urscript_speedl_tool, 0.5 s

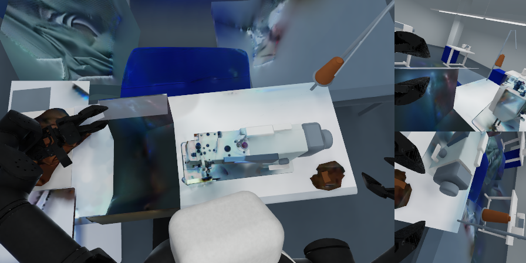R 588 844 147, -40 58 71, 86 -3 51, 92. L -326 849 334, 80 24 55, 3 90 -43, 38. Camera 1091, 0 95 30, 100 0 0

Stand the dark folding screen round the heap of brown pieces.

speedl(in_tool([0.000, 0.000, 0.000, 0.00, 0.00, 0.00]), a=5) # right
rq_move(0) # right
speedl(in_tool([-0.001, 0.000, 0.017, -0.01, 0.04, -0.01]), a=5) # left
rq_move(152) # left
